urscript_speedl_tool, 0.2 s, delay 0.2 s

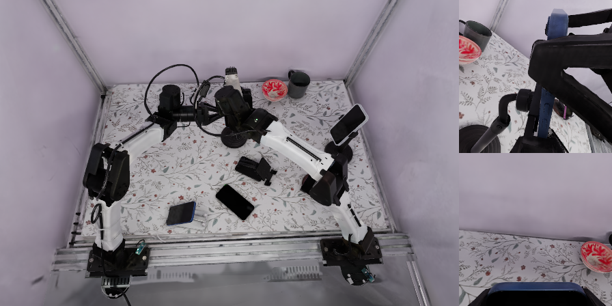R 12 695 593, -9 37 92, 99 -5 12, 71. L -25 761 554, 97 17 15, 22 -56 -80, 24. Camera 971, 0 89 46, 100 -1 0

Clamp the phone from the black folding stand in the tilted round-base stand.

speedl(in_tool([0.006, 0.004, -0.003, 0.00, 0.00, 0.03]), a=5) # right
rq_move(173) # right
speedl(in_tool([-0.003, 0.006, 0.001, 0.00, 0.00, 0.00]), a=5) # left
rq_move(255) # left
